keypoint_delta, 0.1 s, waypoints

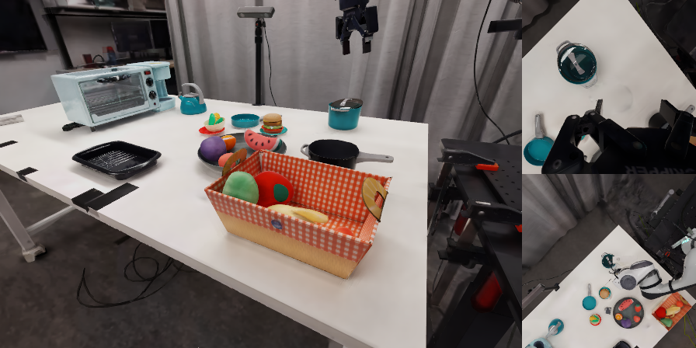R 267 66 794, 17 98 -5, 30 -10 -95, 88. Camera 322, -2 49 87, 100 3 0

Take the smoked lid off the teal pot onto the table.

R500522549484499502514501513
